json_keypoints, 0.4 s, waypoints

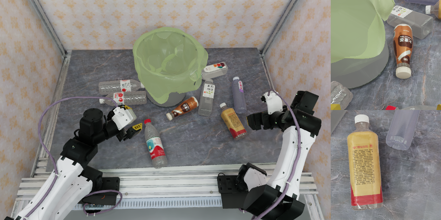R 220 -358 208, 56 10 -82, 25 -97 5, 84. L 215 128 215, 59 -71 -38, -80 -56 -21, 62. Camera -151 37 947, 48 -3 -88, -2 -100 2
{"right": {"points": [152.5, -370.5, 306.4, 207.3, -308.2, 205.4, 233.2, -408.3, 210.8]}, "left": {"points": [144.2, 213.7, 260.0, 182.5, 105.4, 206.3, 248.3, 151.1, 223.3]}}

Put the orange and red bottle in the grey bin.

{"right": {"points": [148.9, -366.4, 314.0, 202.7, -300.5, 214.9, 232.2, -399.0, 218.8]}, "left": {"points": [141.0, 212.0, 270.9, 177.1, 102.0, 219.1, 244.0, 145.8, 238.1]}}
